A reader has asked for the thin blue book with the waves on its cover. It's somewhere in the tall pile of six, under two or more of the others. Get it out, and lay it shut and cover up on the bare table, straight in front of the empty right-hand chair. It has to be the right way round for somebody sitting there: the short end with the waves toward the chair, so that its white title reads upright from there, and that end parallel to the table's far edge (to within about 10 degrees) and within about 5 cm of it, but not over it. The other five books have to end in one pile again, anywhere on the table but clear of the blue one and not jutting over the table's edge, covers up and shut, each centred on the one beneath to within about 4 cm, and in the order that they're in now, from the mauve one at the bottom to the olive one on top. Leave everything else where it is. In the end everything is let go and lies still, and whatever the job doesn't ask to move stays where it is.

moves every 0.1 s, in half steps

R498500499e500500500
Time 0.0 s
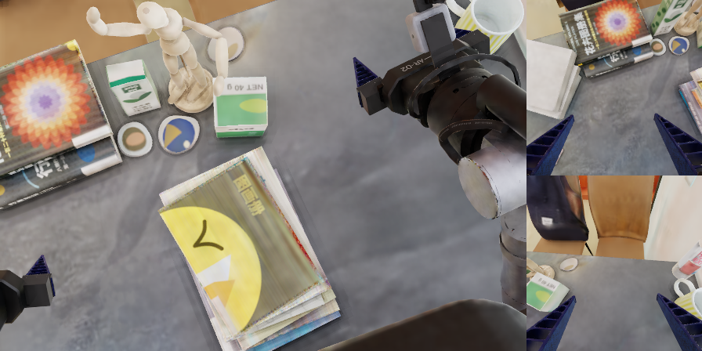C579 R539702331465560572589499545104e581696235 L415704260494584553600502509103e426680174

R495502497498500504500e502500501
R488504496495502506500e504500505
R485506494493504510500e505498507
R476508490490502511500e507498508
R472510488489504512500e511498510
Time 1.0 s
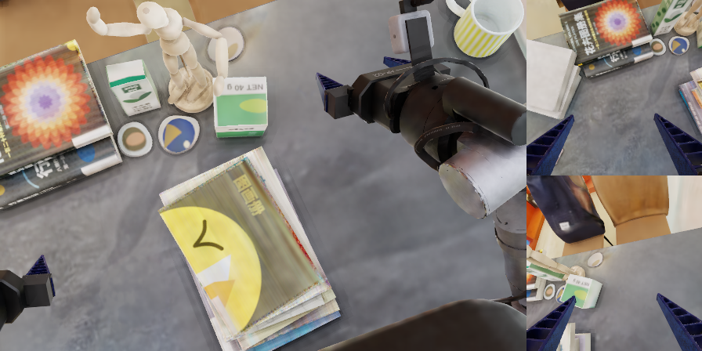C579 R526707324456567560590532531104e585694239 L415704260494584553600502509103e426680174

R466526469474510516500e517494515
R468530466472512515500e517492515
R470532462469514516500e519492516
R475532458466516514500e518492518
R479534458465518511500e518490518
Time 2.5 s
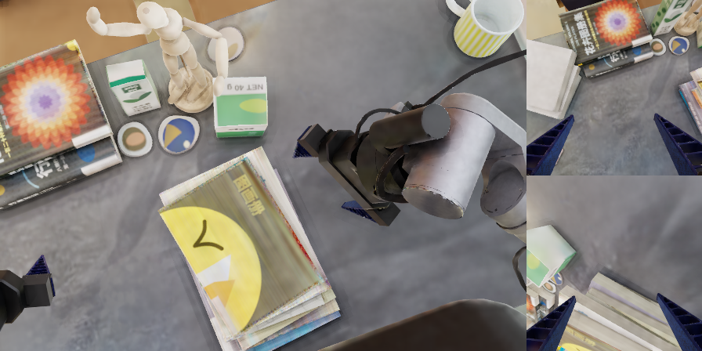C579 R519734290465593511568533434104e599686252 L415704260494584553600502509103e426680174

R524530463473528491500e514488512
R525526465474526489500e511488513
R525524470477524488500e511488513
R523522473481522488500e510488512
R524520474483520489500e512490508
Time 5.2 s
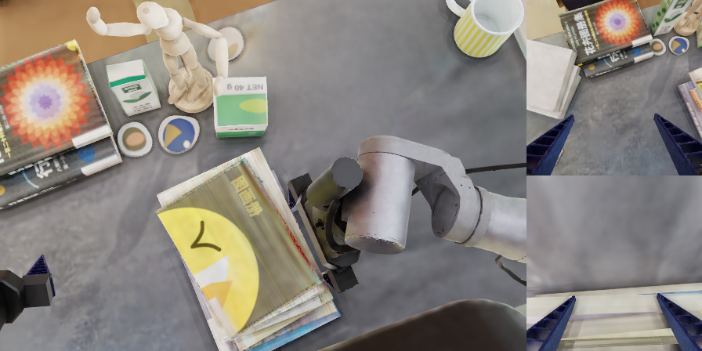C579 R514749269483598493541500409104e591685259 L415704260494584553600502509103e426680174

R444494469497492505500
R447496468497494505500
R450496470498494504500
R450494470498494504500
R452488471498496504500e466498514
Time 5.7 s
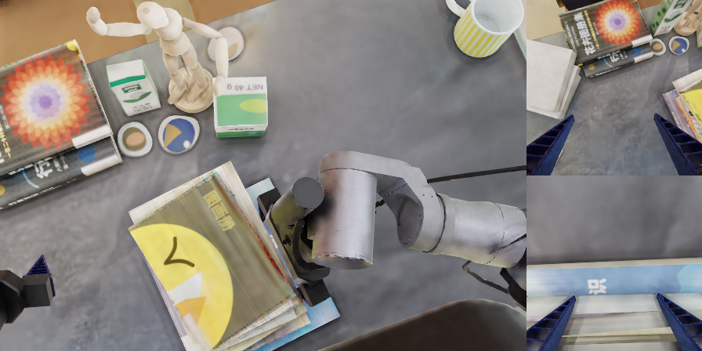C579 R504749263483598492544500410104e582687260 L415704260494584553600502509103e426680174

R456484473e468494517
R456482475
R453480473497498505500
R451488473
R451496473e462494512
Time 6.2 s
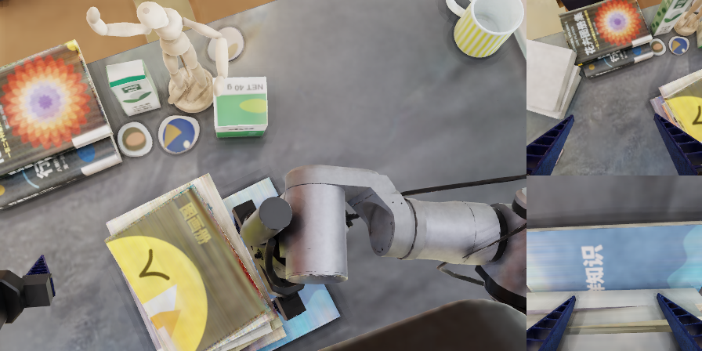C579 R495746259482598491544500410104e575686262 L415704260494584553600502509103e426680174

R451500473e462490517
R500500500500500500500
R500500500
R504502505
R496500495
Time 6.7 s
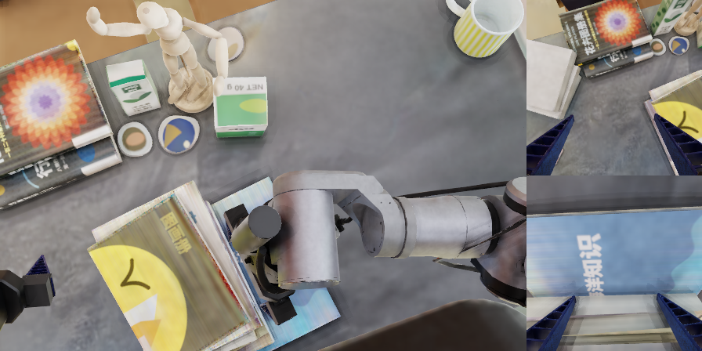C579 R493746258482598491544500410104e573685265 L415704260494584553600502509103e426680174

hold
Re497506492
R504506502
R508512497497500501500
R499510497e508494511
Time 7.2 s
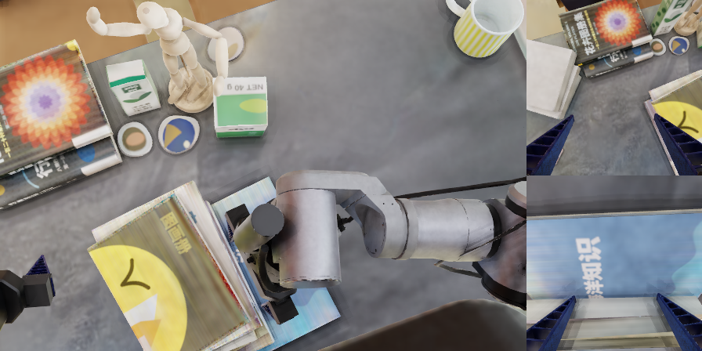C579 R493747258482598491544500410104e573685264 L415704260494584553600502509103e426680174

R491506495e495492513
R484502496
R484502492
R480502490
R472500485
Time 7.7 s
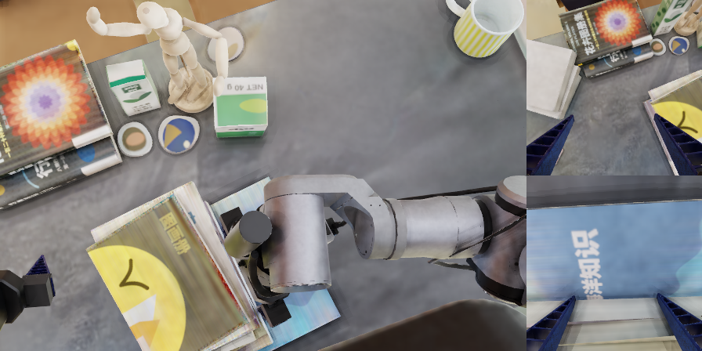C579 R491749257483598491544499410104e570684265 L415704260494584553600502509103e426680174

R464498482
R464496482e475492510
R464496482e476490512
R464496482
R463496481
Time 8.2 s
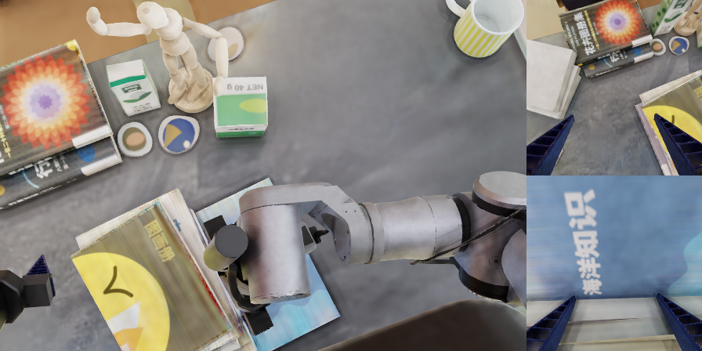C579 R485750254484598491544499410104e564683266 L415704260494584553600502509103e426680174

R462496478
R465496480
R465498480e476488508
R467498481e476486512
R500500500500500500500
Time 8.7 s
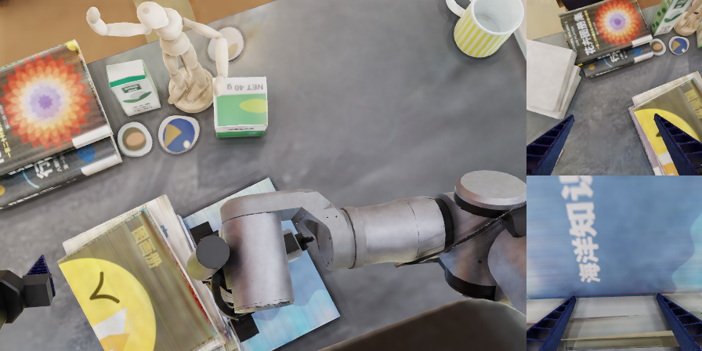C579 R481749253484598492543500410104e560682266 L415704260494584553600502509103e426680174

R500500500
R492502494
hold
hold
Re496494507
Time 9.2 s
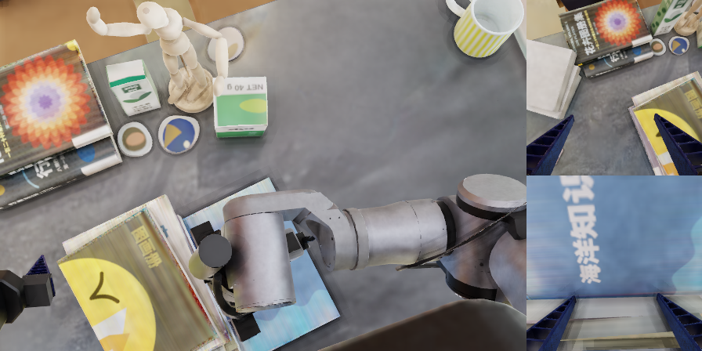C579 R481749252483598492544500410104e561683265 L415704260494584553600502509103e426680174

Re496494507
hold
hold
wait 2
R501502503502500496500
R502504505504498493500
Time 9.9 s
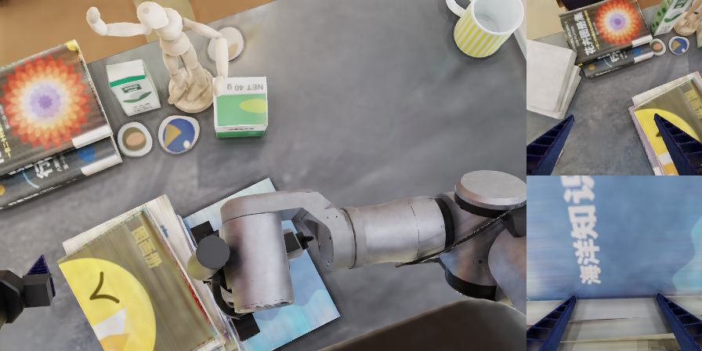C579 R481750253485599492544500410104e560682266 L415704260494584553600502509103e426680174

R496500500
R492498498
R489498494e487484516
R486496493e485480519
R482496491
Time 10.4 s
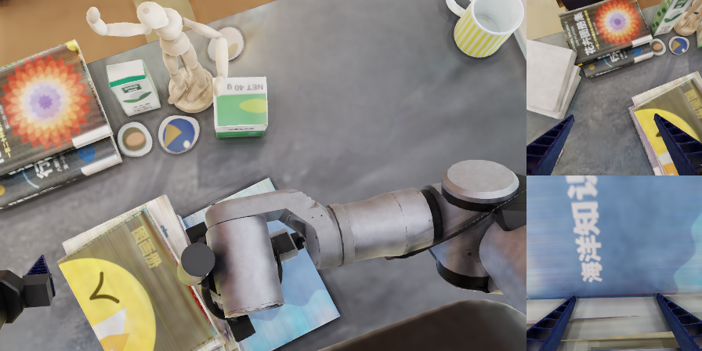C579 R480750253488599494544500410103e556679268 L415704260494584553600502509103e426680174

R477494488
R474494484
R472494484
R471492483e481484510
R472492481e479480514
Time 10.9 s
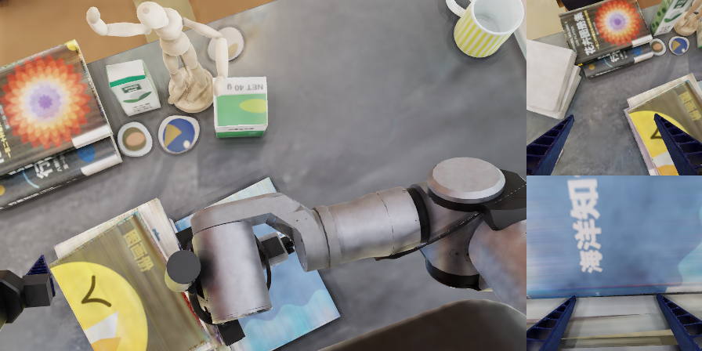C579 R477750251489599494544500410103e552678269 L415704260494584553600502509103e426680174

R478494486
R480494487
R481494485
R479492485
R477492484e486482511
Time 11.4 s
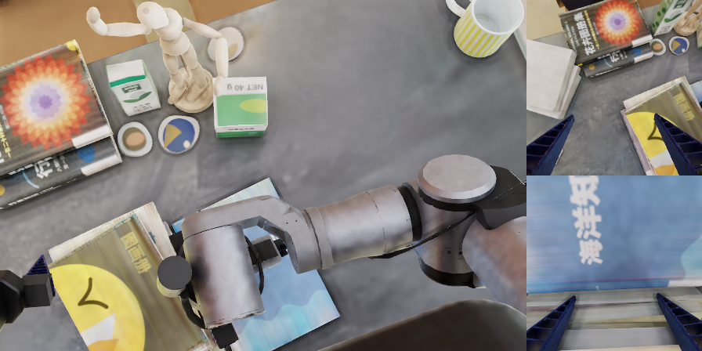C579 R474750250489599494544500410103e550676269 L415704260494584553600502509103e426680174

R475492483497498505500e484480514
R476492485497498505500
R481494488
R484492487
R486492488
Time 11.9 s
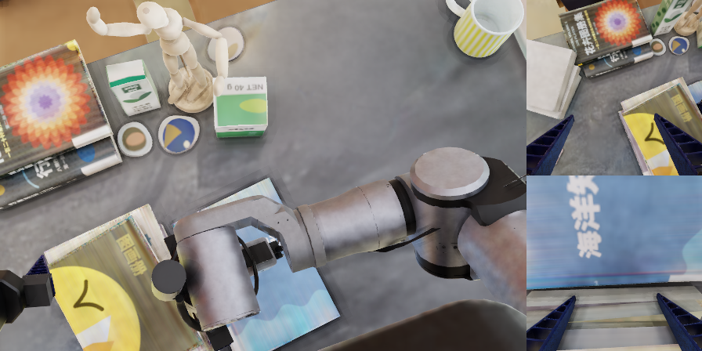C579 R473749250489599494544499410103e548674271 L415704260494584553600502509103e426680174

R486492488
R486492488
R486492488
R486492488
R486492488
R486492488
R486492488
R486492488
R486492488
R486492488
R490496488497498505500
R497498489496498507500
R501500489496498507500
R507502490
R506506488498498504500e512494511
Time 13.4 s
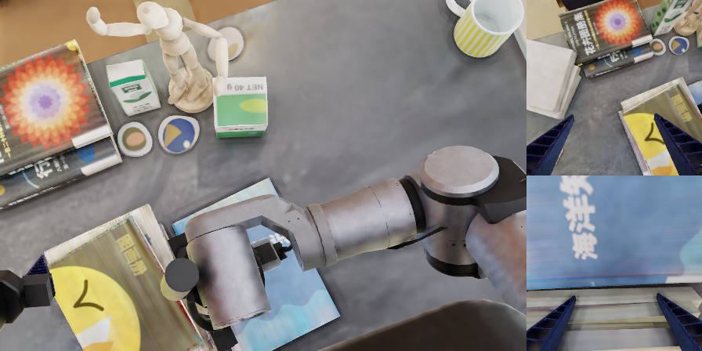C579 R474750248485599492544499410103e551674272 L415704260494584553600502509103e426680174

R506512488497500505500e512496511
R506512489
R506514488498500504500
R510508489498498504500
R517502493499496502500
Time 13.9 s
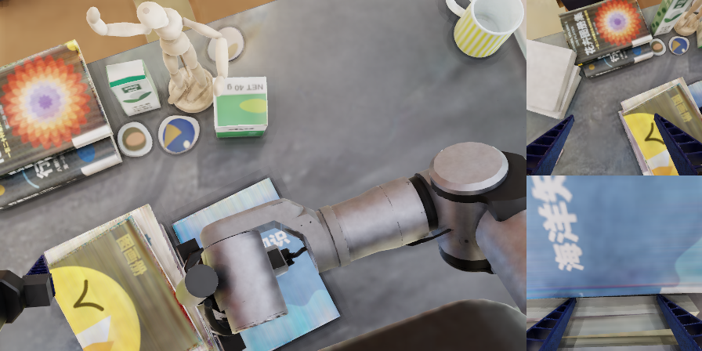C579 R476753247482598491545500411103e555675273 L415704260494584553600502509103e426680174

R520500492499490502500
R525500490499488502500
R540502489500484500500e524488519
R548502486498480499500e528488519
R557500489500474500500
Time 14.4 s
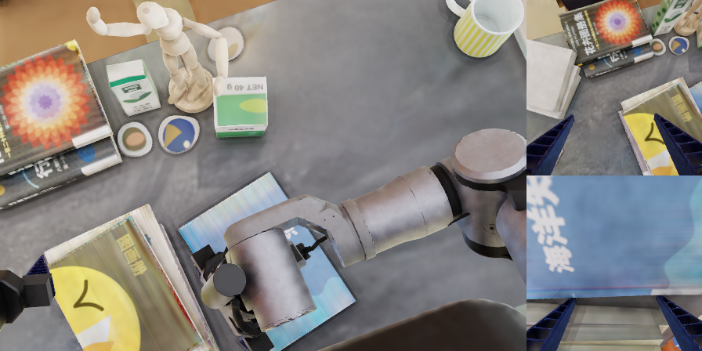C579 R484752245482598488557500418103e561673276 L415704260494584553600502509103e426680174

R564500486500470500500
R572502483498468499500
R573500486498466499500
R545500492500480500500
R543500495500480500500
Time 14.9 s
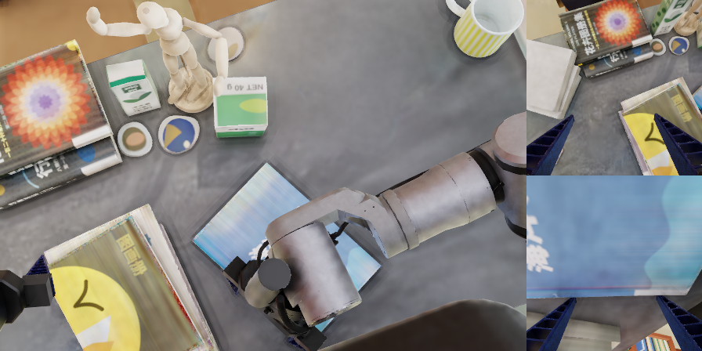C579 R500752242486598483576500435103e572669281 L415704260494584553600502509103e426680174

R559498494497468501500
R573500502497464501500
R570500504499466502500
R571500512497466501500
R568498512493466501500
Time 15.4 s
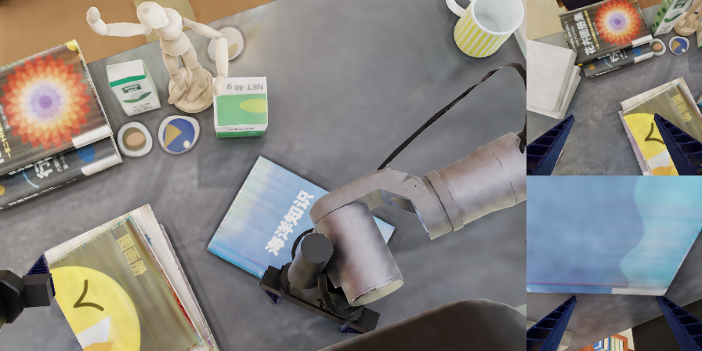C579 R517752243491597476593499463103e582663284 L415704260494584553600502509103e426680174

R565498522495466502500e545476505
R561500522495468502500e539480502
R537500512496482500500
R532502517496486498500
R535500520496482500500
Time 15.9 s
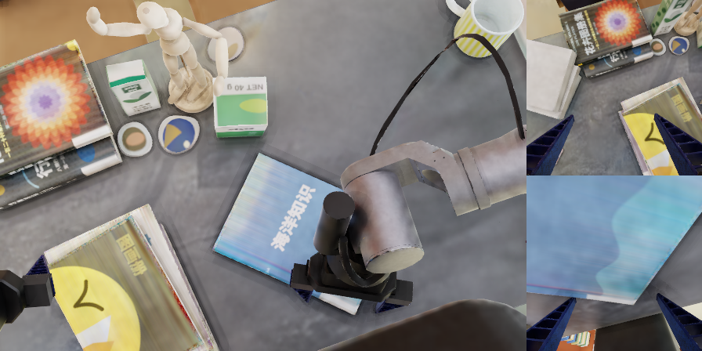C579 R529752247496595470599500487103e589659285 L415704260494584553600502509103e426680174

R533502524498486499500
R523502516500490500500
R520502513500490500500
R519502512498492499500
R516502513499494497500
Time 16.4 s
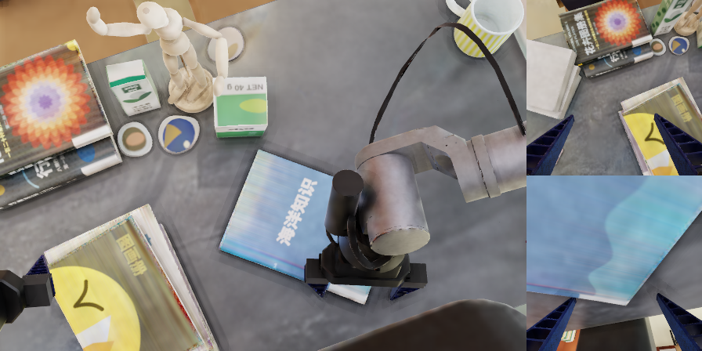C579 R534752250499595468600500497104e592656286 L415704260494584553600502509103e426680174

R514502512501494498500
R514502512501494498500
R514500512499496497500
R514500512498496499500
R511502510500496500500
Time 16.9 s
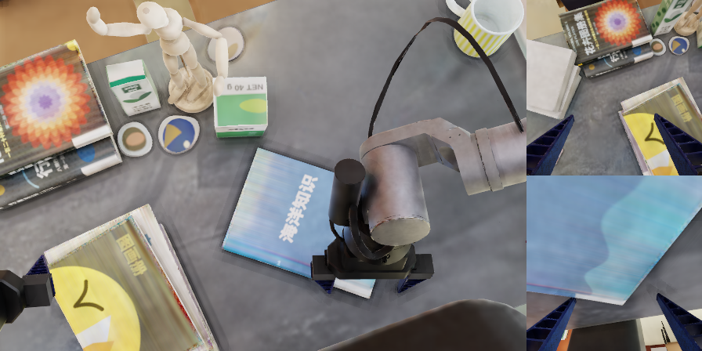C579 R537752252501594467600500502104e592655286 L415704260494584553600502509103e426680174

R505502507
R504502505
R503502504
R503502504
R503502504
R503500504
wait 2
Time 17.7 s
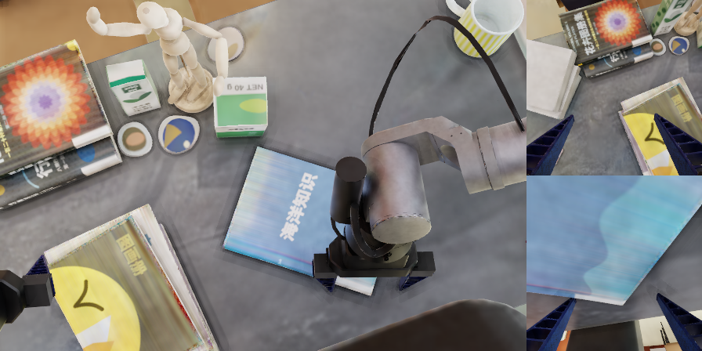C579 R537752252501594467600500502104e592655286 L415704260494584553600502509103e426680174

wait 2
R499478497504486502500
R496458495508470506500
R467462503509464509494
R450476515509464509494
R435488525509468509490
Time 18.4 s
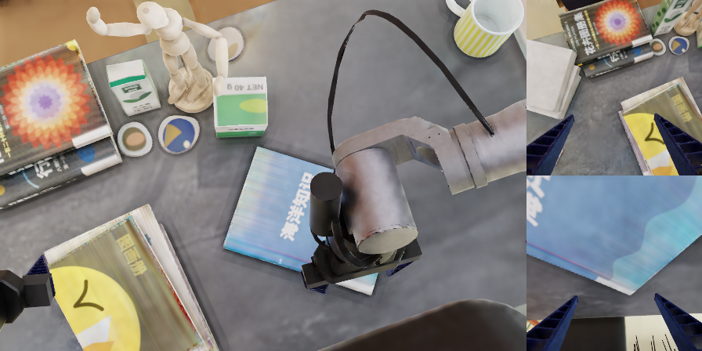C579 R531746256504597475596503528097e585652289 L415704260494584553600502509103e426680174

R433496529508472506493
R447498520504480505500
R448498523503478506492
R441498528505474507492
R447496520506480505495
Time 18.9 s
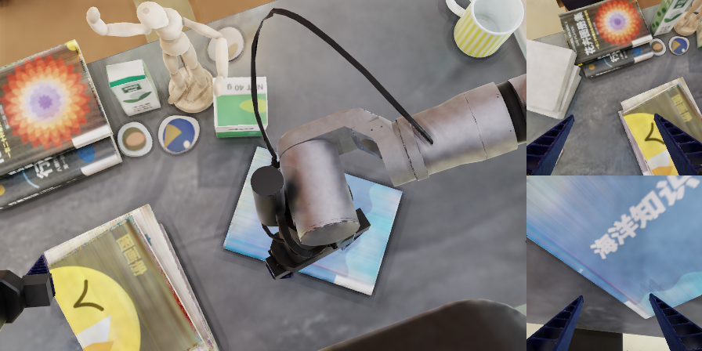C579 R517745263504598482587506549085e570652290 L415704260494584553600502509103e426680174

R447498520506480505492
R440498525506474505493
R449498521506480505500
R449498521506480505492e460508491
R440500525506474505492e451508486
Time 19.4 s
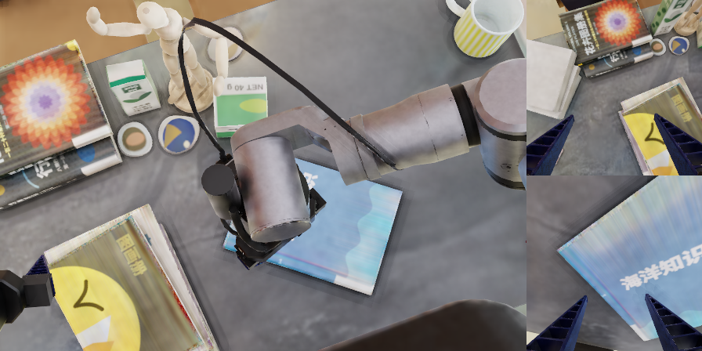C579 R503745270503599489574505567073e559652289 L415704260494584553600502509103e426680174

R446498517503480506500
R448498523504480505492
R437498526506474505493
R448498518505480507500
R449500521505480507492
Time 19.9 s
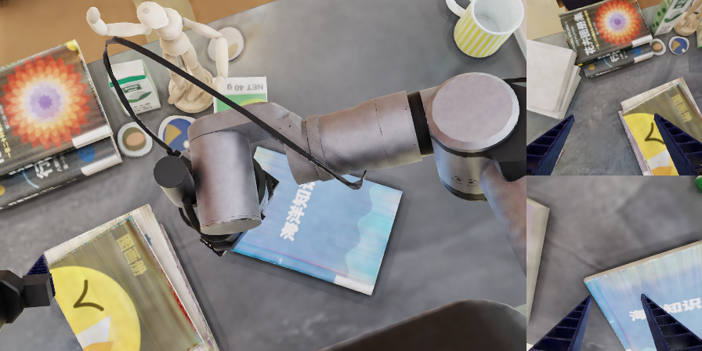C579 R490745277500600495559504581063e548652285 L415704260494584553600502509103e426680174

R438502524506472505492
R449500516504480505500
R476512508505482507500
R488528501505476507500
R498538490506472505500
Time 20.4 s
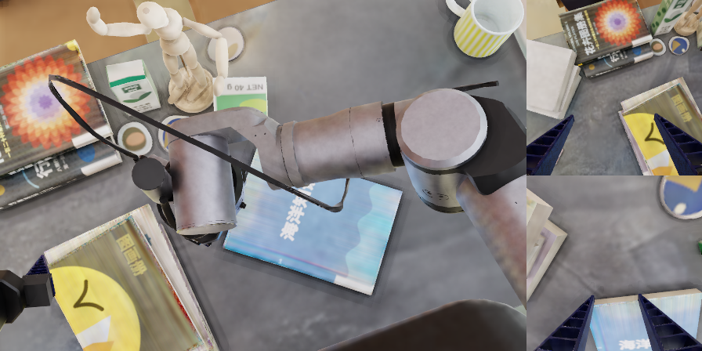C579 R482749282495600502540500592057e542652282 L415704260494584553600502509103e426680174

R499542488506472505500
R515526476501478503500
R528508467497486501500
R536500460497482501500
R541502451497476501500
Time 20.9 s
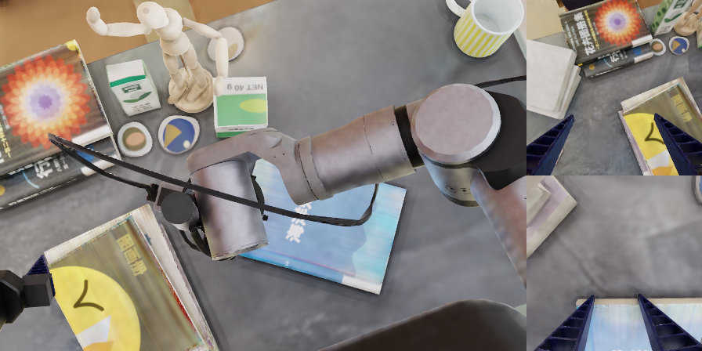C579 R488752277493600503523498597057e547653284 L415704260494584553600502509103e426680174

R551504445497470501500
R556502443496468500500
R540502458496478498500
R539502464497478501500
R554502460497472501500
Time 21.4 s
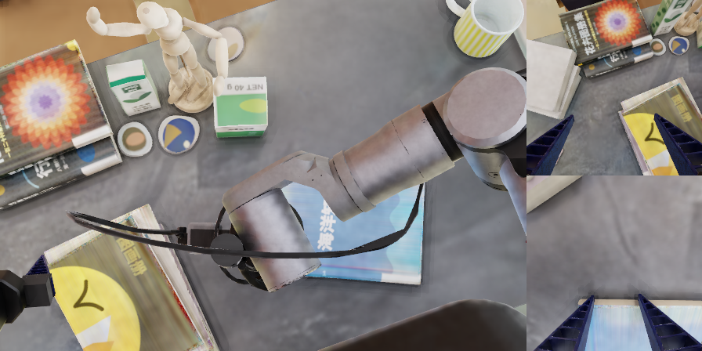C579 R499752269491600502500498600057e555652288 L415704260494584553600502509103e426680174

R545504465496480498500
R545502465496480498500
R558500467498472499500
R547502470496480498500e534506504
R543500473496480500500e538508501
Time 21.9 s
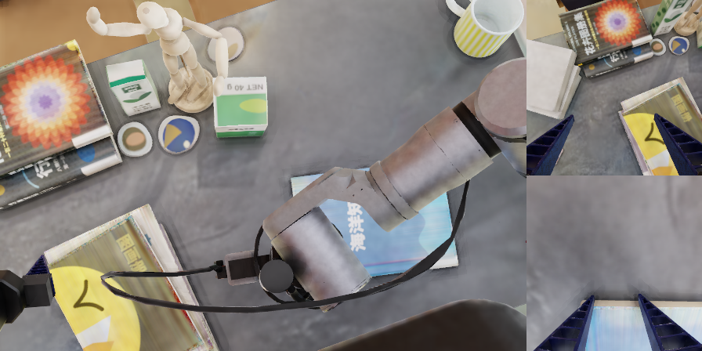C579 R511753263492600500481499598057e563651290 L415704260494584553600502509103e426680174

R551500475497476501500
R550502476496480498500
R541500478496482498500
R533500483498484499500
R531500484498486499500e533512497
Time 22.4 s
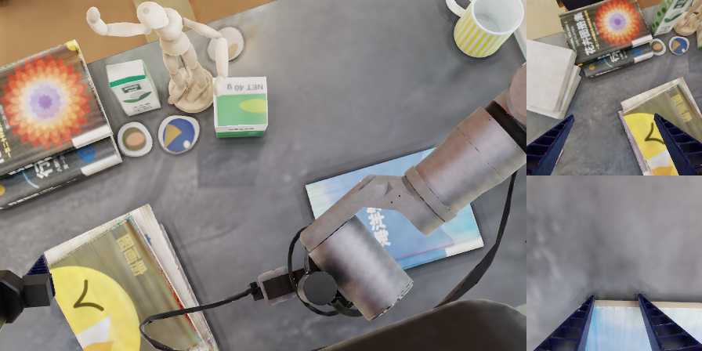C579 R521753261493600499465499593057e571650291 L415704260494584553600502509103e426680174

R525500486497490501500e534516495
R519502485496494500500
R513500489496494498500
R514500489498494499500
R514500489498494499500e521510495
